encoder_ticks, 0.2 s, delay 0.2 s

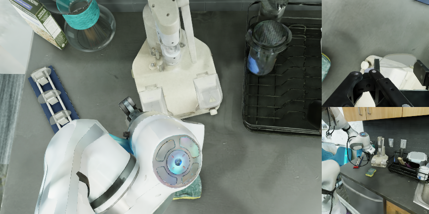R joints 92 3 -77 -142 61 164 9, 542 126 114, 40 32 -86, 66 55 51, 57. Camera 323 -10 888, 31 11 -95, 3 -99 -10
3089,2082,1175,429,2743,3919,2150,57

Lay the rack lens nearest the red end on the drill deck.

2970,2138,1247,475,2782,3878,1840,16
